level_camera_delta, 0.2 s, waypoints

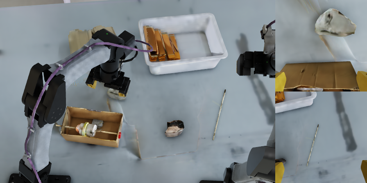R 354 749 539, 1 88 47, 100 1 -4, 93. L -103 940 588, -11 99 -1, 96 11 -26, 85. Camera 1053, 0 85 52, 100 0 0

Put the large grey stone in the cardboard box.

R500500500 L519501517500503487501
